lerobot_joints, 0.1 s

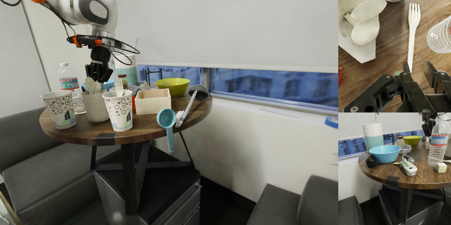R joints 34 1 -29 -111 5 92 -2, 460 69 91, -35 5 -93, -13 99 10, 29. Camera 72 -587 246, 74 55 -37, 58 -81 -5
{"j1.pos": 34.4, "j2.pos": 1.2, "j3.pos": -28.6, "j4.pos": -111.0, "j5.pos": 5.0, "j6.pos": 91.8, "j7.pos": -2.4, "grip.pos": 32}

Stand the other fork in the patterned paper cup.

{"j1.pos": 34.4, "j2.pos": 10.6, "j3.pos": -28.5, "j4.pos": -103.5, "j5.pos": 6.4, "j6.pos": 84.9, "j7.pos": 3.8, "grip.pos": 32}
